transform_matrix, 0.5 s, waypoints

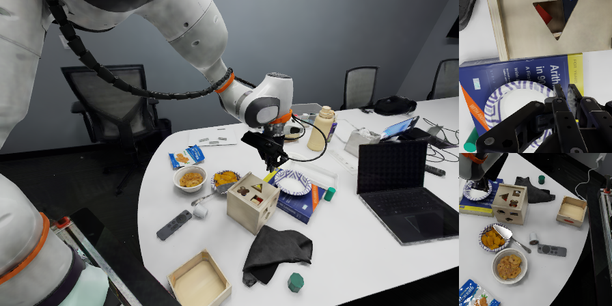R 620 -171 173, 5 -6 -100, 23 97 -5, 12. Camera 78 -348 644, 67 45 -59, 58 -82 2
matrix: -0.973 0.225 0.048 0.620 0.222 0.973 -0.060 -0.171 -0.060 -0.048 -0.997 0.173; gripper: 0.012

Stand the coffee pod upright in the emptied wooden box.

matrix: -0.745 0.648 0.158 0.513 0.598 0.754 -0.272 -0.078 -0.295 -0.108 -0.949 0.192; gripper: 0.032
